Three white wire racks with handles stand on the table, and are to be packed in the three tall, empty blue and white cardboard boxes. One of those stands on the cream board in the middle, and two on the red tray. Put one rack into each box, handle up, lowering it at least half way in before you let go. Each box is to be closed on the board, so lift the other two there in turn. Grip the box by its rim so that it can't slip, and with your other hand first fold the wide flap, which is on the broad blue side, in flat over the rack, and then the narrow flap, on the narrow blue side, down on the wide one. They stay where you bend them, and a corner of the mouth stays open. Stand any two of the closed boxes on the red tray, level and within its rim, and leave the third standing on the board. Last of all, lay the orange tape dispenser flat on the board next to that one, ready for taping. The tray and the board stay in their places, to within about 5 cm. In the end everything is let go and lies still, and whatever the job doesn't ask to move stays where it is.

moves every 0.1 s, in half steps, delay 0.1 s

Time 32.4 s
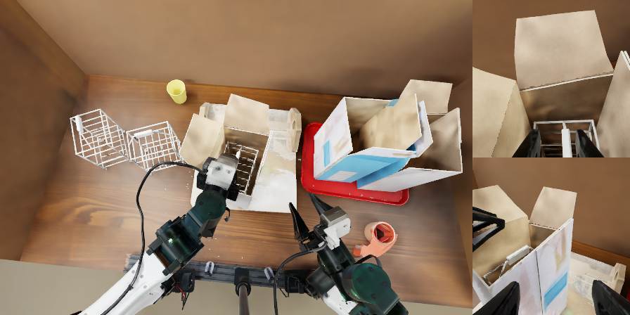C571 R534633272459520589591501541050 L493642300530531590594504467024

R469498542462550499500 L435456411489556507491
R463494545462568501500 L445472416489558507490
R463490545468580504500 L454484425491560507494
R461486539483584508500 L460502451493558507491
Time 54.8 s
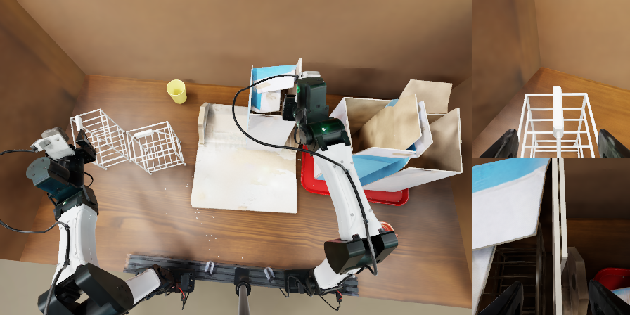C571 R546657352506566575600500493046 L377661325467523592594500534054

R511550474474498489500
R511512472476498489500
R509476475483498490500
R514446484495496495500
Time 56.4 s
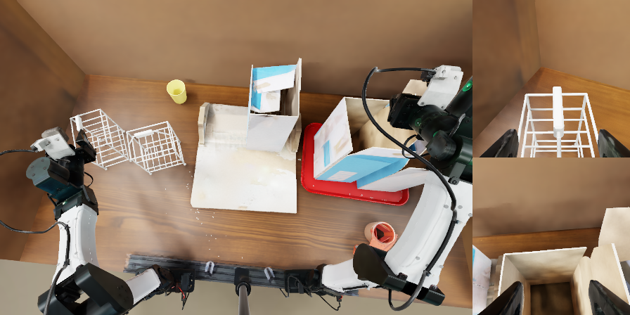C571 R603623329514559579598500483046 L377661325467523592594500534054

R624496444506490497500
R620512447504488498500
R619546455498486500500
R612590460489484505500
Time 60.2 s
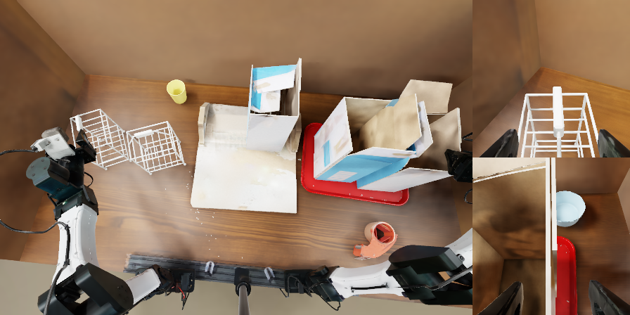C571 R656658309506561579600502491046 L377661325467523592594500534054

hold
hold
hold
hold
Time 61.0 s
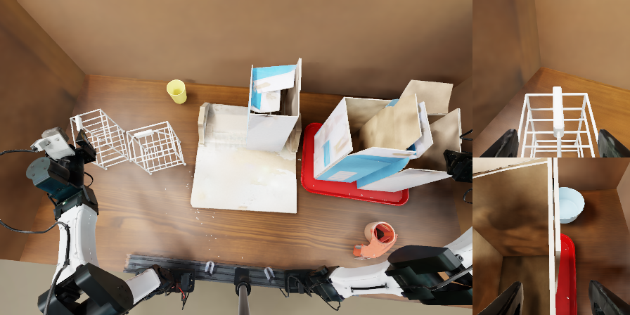C571 R656659309507563577599501490046 L377661325467523592594500534054

R500498500502500500460
R500498500502500500460
R504500500500500500477
R504500500
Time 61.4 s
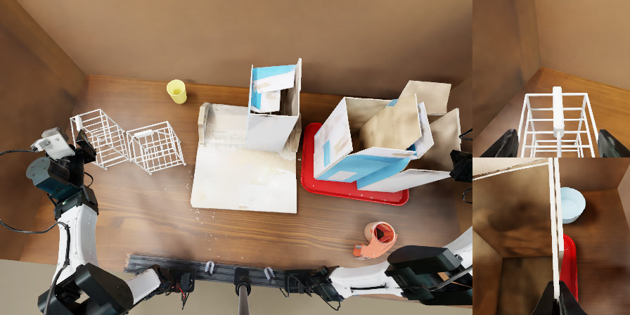C571 R655658309507563577599501490003 L377661325467523592594500534054

R504500500
R504500500
R504500500
R504486498502502500499 L497508510
R503472496504502500499 L493514523
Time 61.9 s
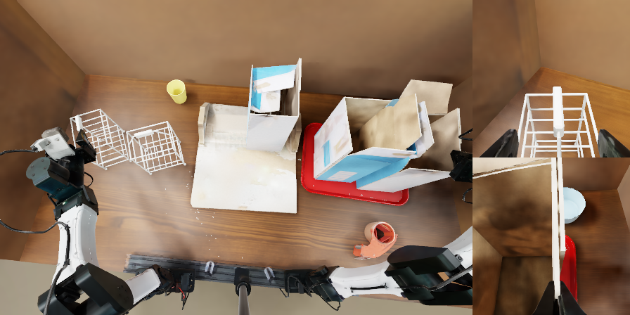C571 R655658309507563577600501490002 L377661325467523592594500534054

R504452487506504499499 L487530542498500498492
R508436485508506499499 L483532559500500500492
R514424480510508497499 L480518567504500501491
R519418473511508495499 L484506568506500503494
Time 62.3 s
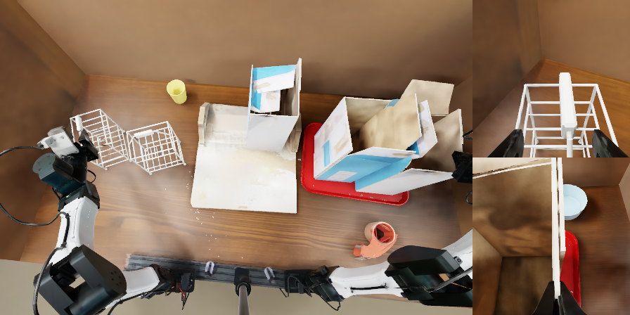C571 R654653307507564576599503488002 L372671331467527590594499535045

R521428455510510497499 L493494557506500503495
R523436441510512497499 L498486545506500503500
R518436415510514497499 L502474530506500503500
R507422396511516495499 L503468524508502503500
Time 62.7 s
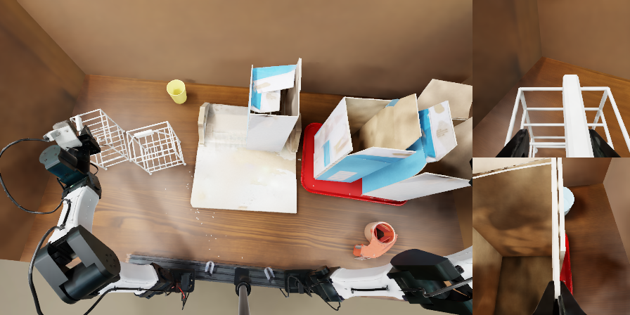C571 R657649298512565575598505481002 L371675336467528590594500535040

R485402383513514490499 L505466522508502503500
R465388379516512484499 L506468519506502503500
R445394386516508484499 L506470519506502503500
R434410389514508486499 L506470519506502503500
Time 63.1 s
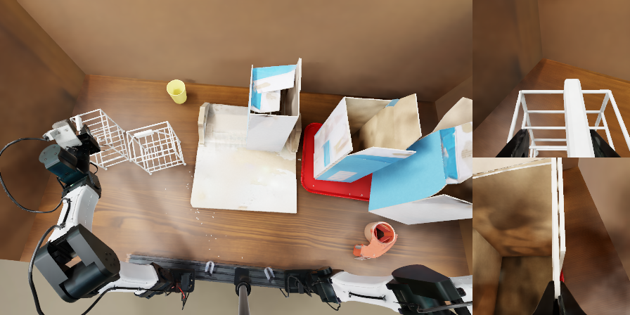C571 R657639274523566572594505466002 L370674337466526590594500535040

R421432401513506488499 L506478515
R414442410510504487499 L503488508
R403450434508500487499 L500496504
R399452452508498487499
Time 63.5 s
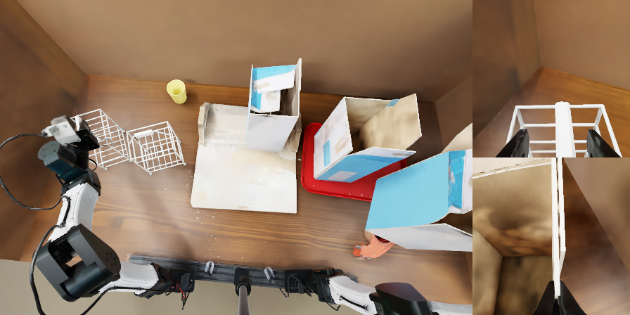C571 R646633257529566569591504458002 L371671339467524591594500534040

R388458476510496487499
R380462491510494487499
R366466511509492489499
R360468522509490491499
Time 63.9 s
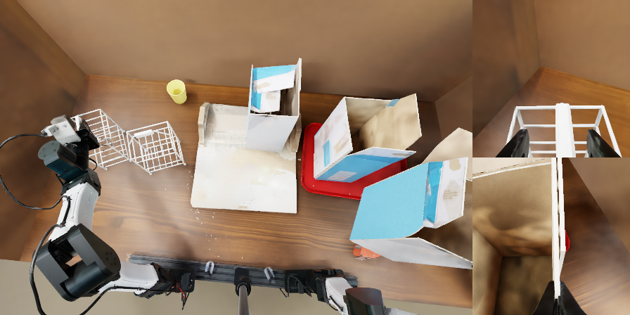C571 R625628251533565568590500457002 L371671339467524591594500534040

R359474534507488493499
R360482538506486499499
R372490538504486503499
R383496535503488508499
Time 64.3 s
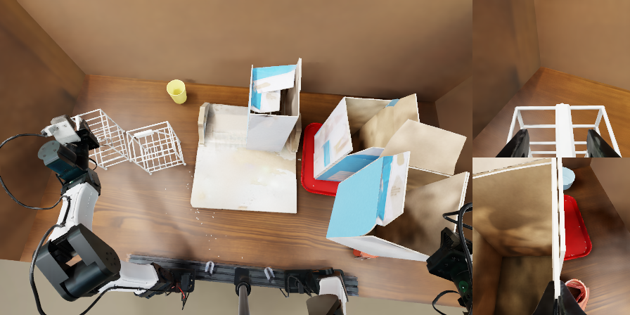C571 R603625256529563572594495466002 L371671339467524591594500534040

R403498532503492510499
R421498526503496510499
R438500522503502512499
R448502519503504512499
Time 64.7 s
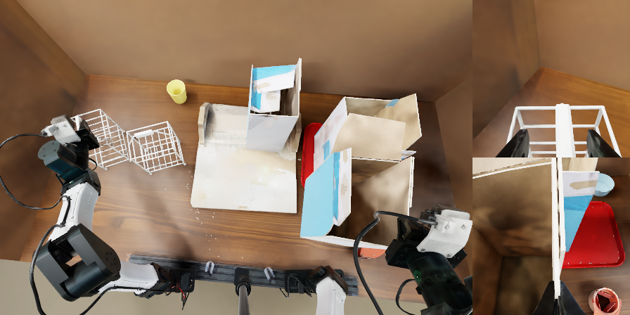C571 R581625263515563576599496484002 L371671339467524591594500534040

R456504520503508510499
R456502520503508508499
R459500523505512507499
R461498529507514505499
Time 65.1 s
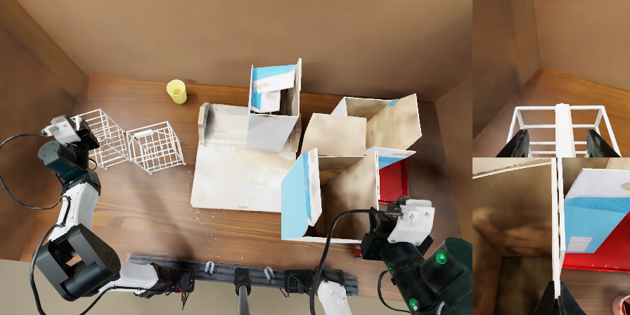C571 R568627266504565576600500495002 L371671339467524591594500534040

R455502540509518505499
R446504553509522505499
R432512567508528503499
R423514574510534503499
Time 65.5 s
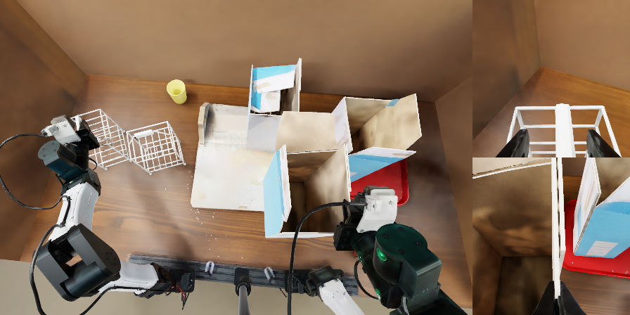C571 R556629271501566575600500499002 L371671339467524591594500534040

R412516571512538502499
R410516568516540502499
R405514564519540504499
R404506558523540509499
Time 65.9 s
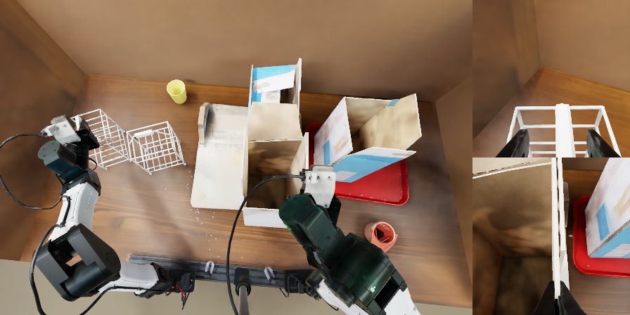C571 R535639283513569572599493489003 L371671339467524591594500534040

R410498554526536513499
R417498547524534513499
R434496538524528511499
R443498531522524511499
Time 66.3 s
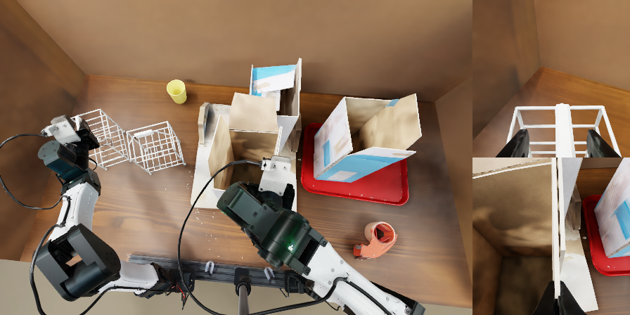C571 R521645290521566572597493478003 L371671339467524591594500534040

R463504523519518510499
R476512519517514508499
R488520514515510506499
R495534509512506502499
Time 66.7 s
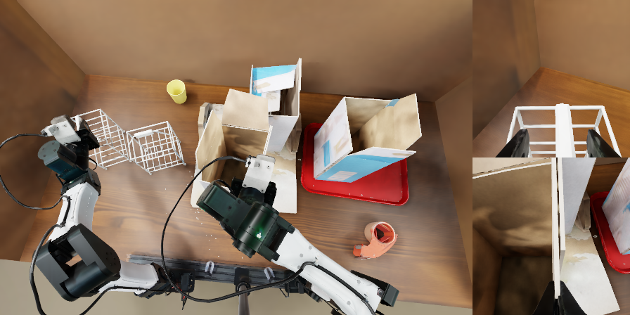C571 R514649292524565573596497471003 L371671339467524591594500534040

R499528504508504501499
R502512502508504501499
R504502500506502501499
R504500501506502501499
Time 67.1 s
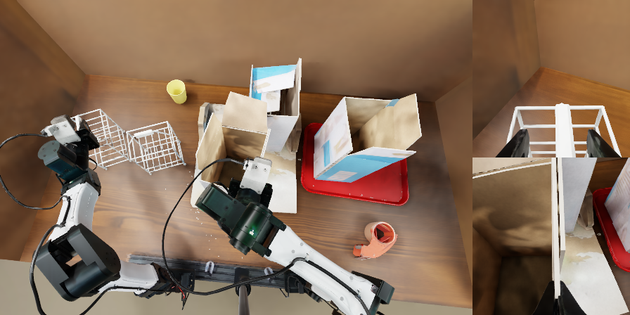C571 R513655293525563573595498469002 L371671339467524591594500534040

hold
hold
hold
R502498502504500500540 L500500500500500500460
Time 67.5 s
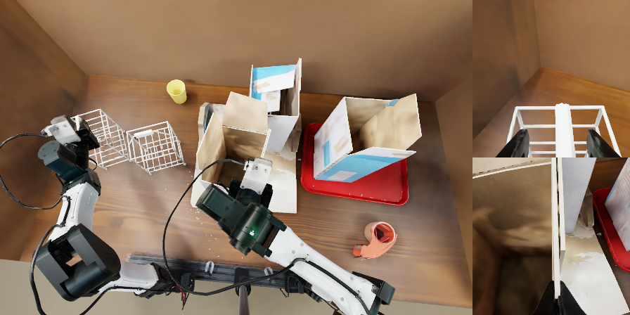C571 R513655293525563573595498469002 L371671339467524591594500534040

R502498502504500500540 L500500500500500500460
R500494500504500500528 L500500500500500500485
R502494500502500500506 L498500498500498500490
R500494498 L498500498500500500490
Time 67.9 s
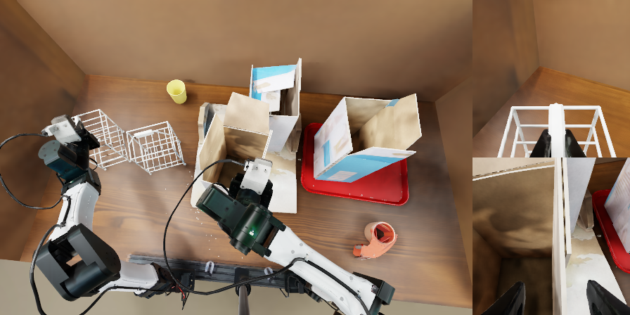C571 R514655293526562574595498469044 L371671340467524591594500534010

R500496498 L498500498500500500490
R500496498
R500496500
R500482498 L496444500511500507490
R500466496 L497390504522500513490
R497436492 L500364502520502514490
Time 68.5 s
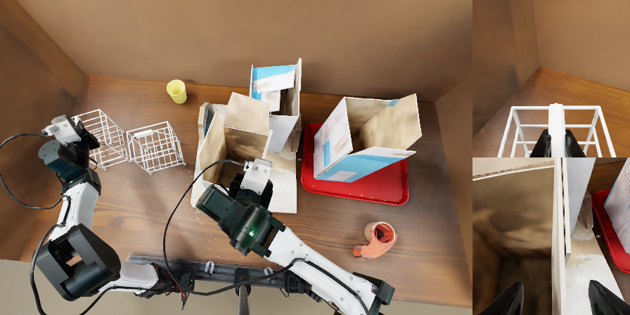C571 R514655293526562574595497469045 L371671340467524591594500534010

R491414493505498505500 L503342496522502513490
R497424492509488507500 L515306478524502517490
R507448489511478505500 L529270458529504521490
R531462474516460502500 L543230440535506524490
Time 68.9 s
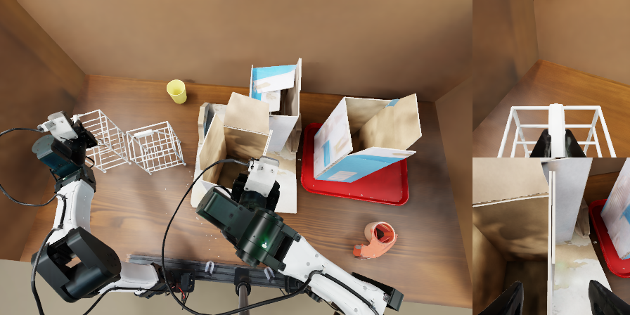C571 R515642291522560577596501472045 L372669339468532589594498534010

R553466459520446500500 L550198433542508529490
R564476450523438493505 L562190428544510531490
R558490448524432485505 L571202421542512529490
R548506450528432478500 L578224416539514525490
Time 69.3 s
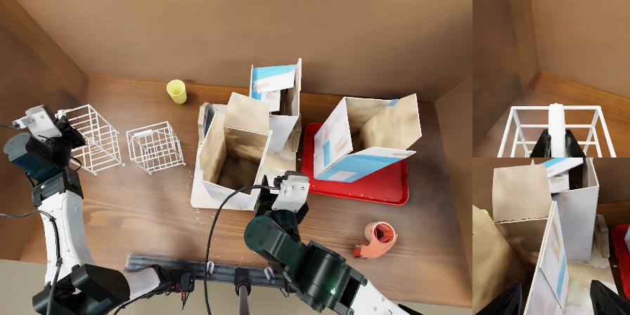C571 R526633283493542591599516500050 L378641330468528591594500533010

R534512447531432476500 L584244413537514524490
R516514450531436476500 L592256412539516521490
R502512451532442478500 L601260409539516519490
R485512464524452481500 L617266405540518517490
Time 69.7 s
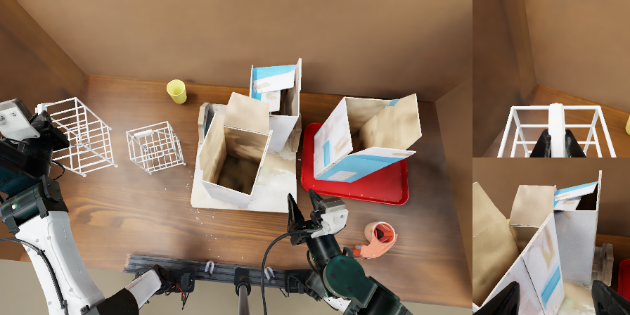C571 R536632275475524594597510523050 L385622321470526592595500531010

R476514473516460484500 L629270401542518515490
R472510485509470489500 L634280399544520511490
R473506493503478492500 L636292396545518504490
R475504497501484496500 L634306393544518500490
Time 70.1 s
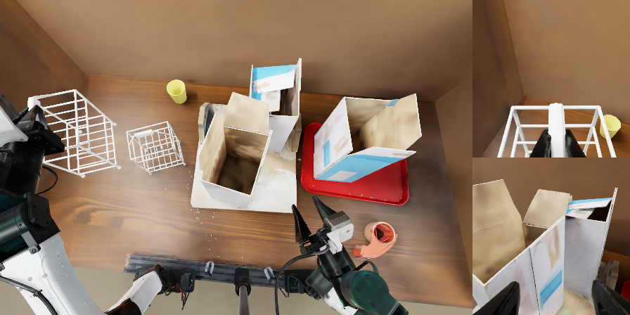C571 R536633271463517591593501538050 L403599312479519596598499522010

R480504500500488498500 L631318389544516497490
R484504500498490498500 L627328383543516493490
R486504502498492498500 L620334380545516490490
R488502501498494498500 L615340375547518486490
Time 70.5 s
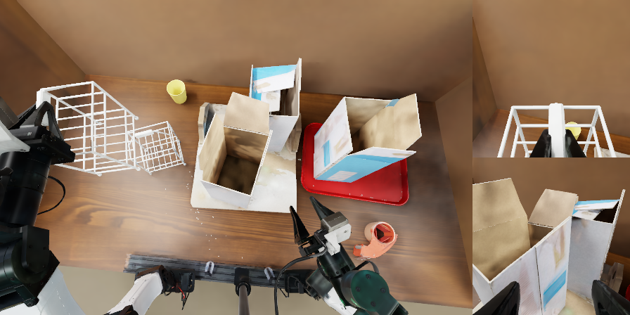C571 R535633270460517590592500540050 L421584304491513599599493510010

R490502501 L609348373546518482490
R492502503 L603358374545522476490
R496500502 L596368381543524470490
L588388398536526467490
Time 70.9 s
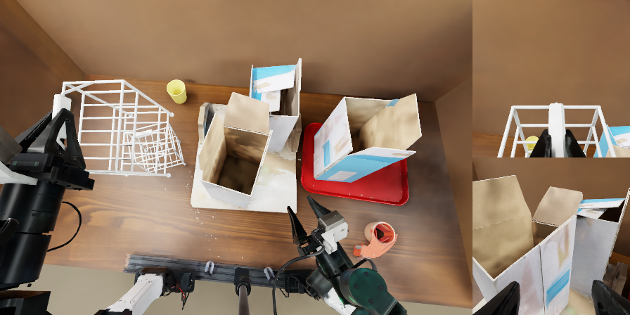C571 R534633271459518589591500542050 L444567291509500600599486491010

L585408419530526464490
R500496500 L573432442520522465490
R502496500 L564446460512516468490
R502496500 L550462478507508475490
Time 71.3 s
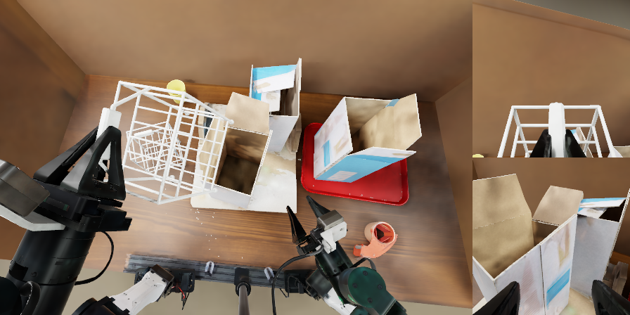C571 R534634271459519589591500542050 L469559281534490594591477465010

R500496500 L543472487505504479490
R500496498 L541492503504498487490
R502496500 L546514516502496498490
R502496500 L548538530497492510490
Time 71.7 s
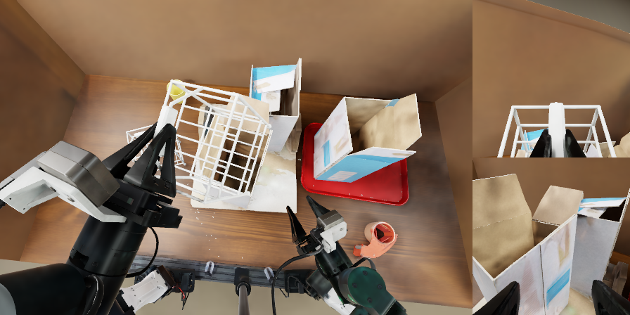C571 R534634271459519589591500542050 L483562284537493593590476462010

R500496500 L540544533498490518490
R502496500 L533542536500490518490
R502496500 L525544535502490520490
R500496498 L516536528504492518490
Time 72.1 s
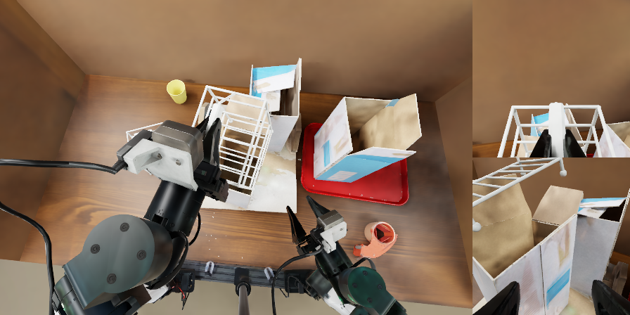C571 R534634271459519589591500542050 L493575292534504594593489466010

L509528523504494516490
L500512512505494509490
L495500507507496505490
L484482498508496499490
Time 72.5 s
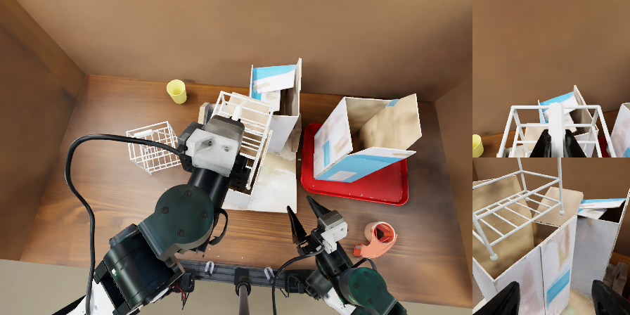C571 R534633271459518589591500542050 L500587298532514594595501467010

L477468493509496493490
L474462489511496491490
L472460487511496491490
L472460487511496491490
L472460487511496491490
L474462487511496491490
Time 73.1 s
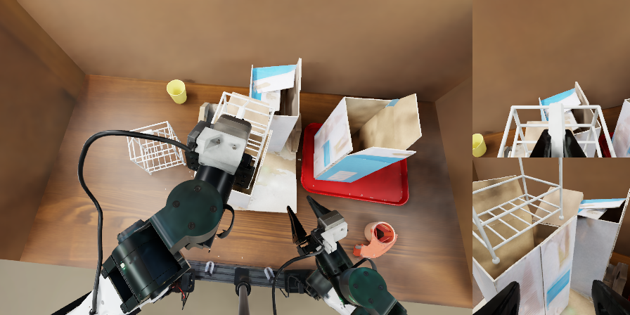C571 R534633271459518589591500542050 L501587299532513594595502468010

L474468487507496491490
L476476487505498493490
L480480488503498496490
L487488492
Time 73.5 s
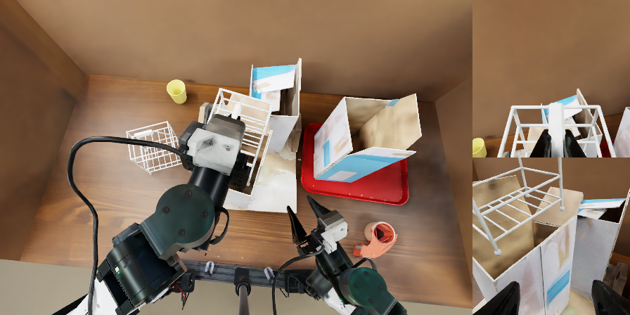C571 R534633271459518589591500542050 L499584298531510595595501469010

L496496499
hold
L504502501
L504502501
L505516509
L506530517496502500490
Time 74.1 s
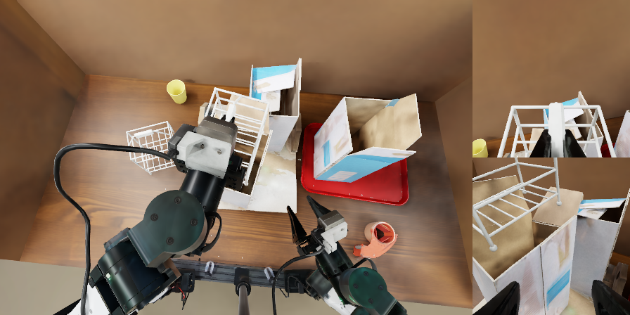C571 R534633271459518589591500542050 L497583297530509595595500470010

L507564527490502503490
L512588529488504503490
L517602524488506501490
L518604516488508501490
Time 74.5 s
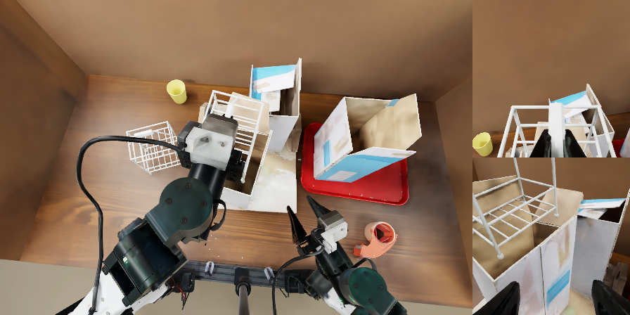C571 R534633271459518589591500542050 L496593302527512596596502473010

L515604510488508500490
L509600509490506499490
L507598507490504497490
L507598507490504497490
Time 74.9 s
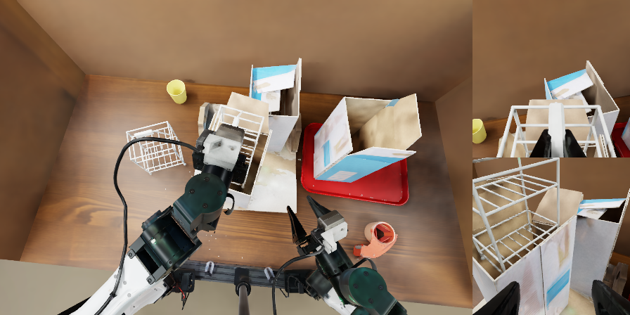C571 R534633271459518589591500542050 L499611305528519594596503471010

L507600505492504497490
L507600505494504497490
L504602501494504497490
L502602500494504497490
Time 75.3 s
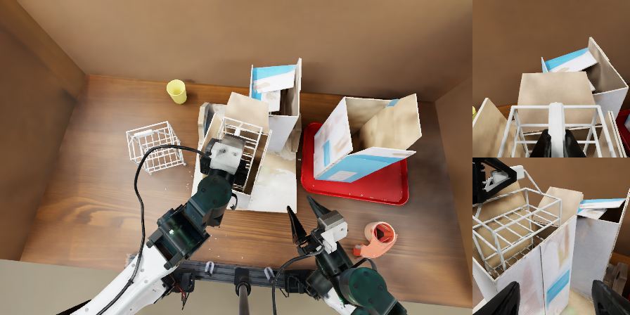C571 R534633271459518589591500542050 L499628308528522593596502470010

L500594496494502497490
L500586496496502497490
L500560496
L500540496
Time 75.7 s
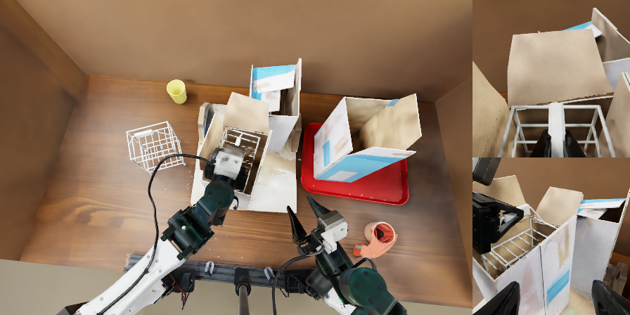C571 R534633271459518589591500542050 L500644308528525593595502470010

L500518496
L500506496
L500502496
L500502496
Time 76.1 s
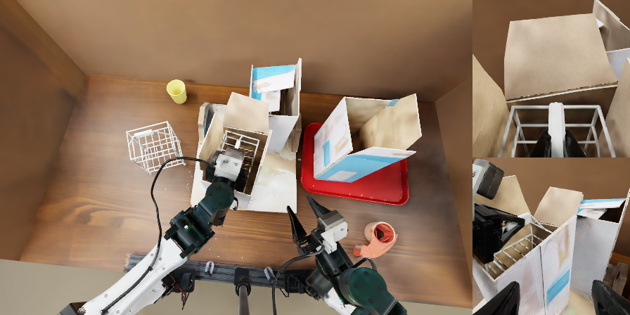C571 R534633271459518589591500542050 L500647308529525593595502470010

L499502494
L500500496
hold
hold
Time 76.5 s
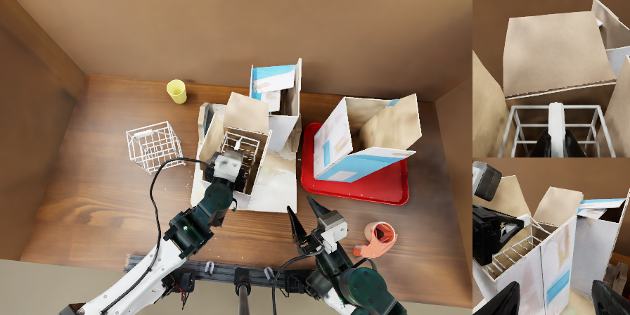C571 R534633271459518589591500542050 L499648308530525592595500470010

hold
hold
hold
L500500500498500502520
L500500500498500502520
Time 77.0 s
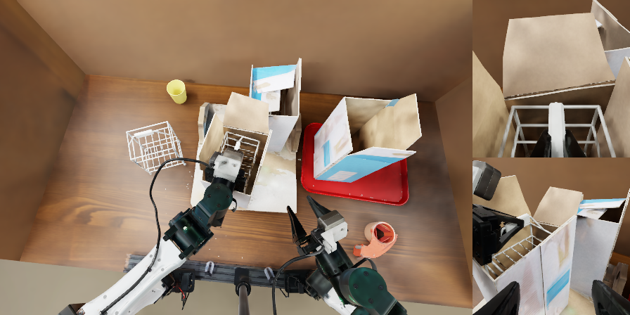C571 R534633271459518589591500542050 L500647308530524592595500469012

L500504500498500502515
L507530507493500507500
L509544509489500511500
L509542509489500509500
